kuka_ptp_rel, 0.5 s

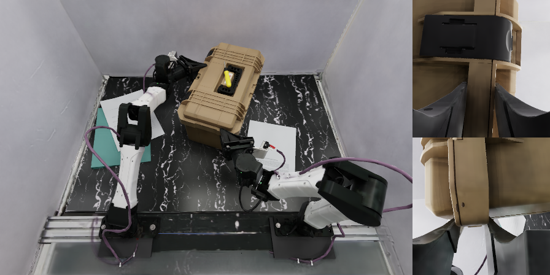R joints 61 86 24 53 51 97, 285 -33 174, 99 15 -8, -8 -1 -100, 30. L joints -10 150 122 21 42 -85, 628 45 172, 61 -79 -7, 4 -6 100, 31. Camera -121 24 846, 51 1 -86, -1 -100 -2

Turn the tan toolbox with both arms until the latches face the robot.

R: PTP_REL {A1 -5.44, A2 -10.59, A3 -7.05, A4 -2.93, A5 -12.11, A6 -1.08}
R: GRIP(0.0)
L: PTP_REL {A1 0.94, A2 -9.26, A3 -16.88, A4 7.40, A5 0.62, A6 0.33}
L: GRIP(0.0)
